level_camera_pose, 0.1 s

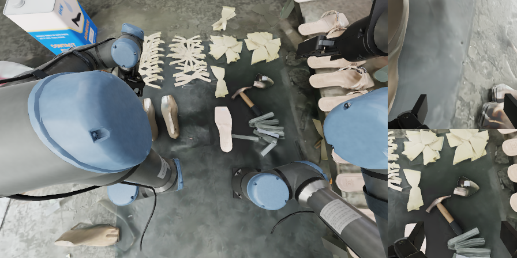R 321 341 284, 3 89 46, 100 0 -6, 88. L -343 635 280, -39 71 -58, -74 -62 -26, 87. Camera 751, -2 97 23, 100 2 0
R580585321503589546600500494088 L414659320461571442426438474087

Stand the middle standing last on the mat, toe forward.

L394658321486580442432449447087
